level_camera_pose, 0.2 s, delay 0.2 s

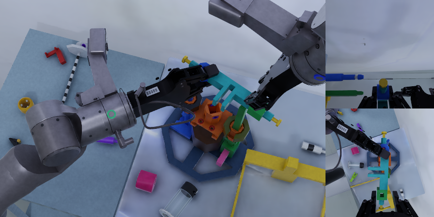R 143 688 333, -24 96 17, 58 0 81, 31. L 75 733 382, 91 2 41, 2 -100 2, 20. Camera 1031, 0 91 41, 100 0 0
R536672333476596517558500581031 L519683346591502541502400502020

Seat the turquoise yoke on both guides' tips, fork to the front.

R535673334477596515560502580031 L519683346591503541502400502000
